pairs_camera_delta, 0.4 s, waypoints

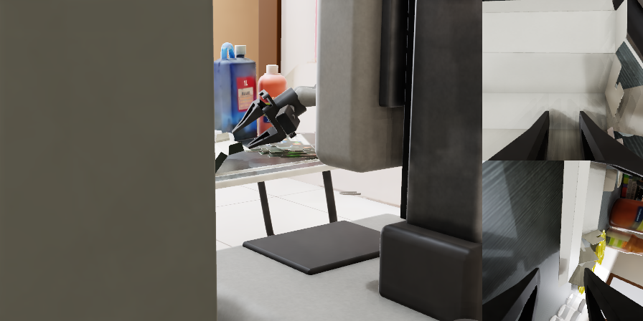R 4 -45 1347, -82 57 4, -56 -78 -26, 39. L -83 6 1237, 65 70 29, 21 20 -96, 26. Camera 247, 0 -98 -18

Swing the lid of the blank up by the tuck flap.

R: position x=-5 y=+1 z=-1 rotation rx=+0.1 ry=+0.0 rz=-0.1 grip=+1 | L: position x=+1 y=+7 z=-4 rotation rx=-1.2 ry=-0.6 rz=+0.3
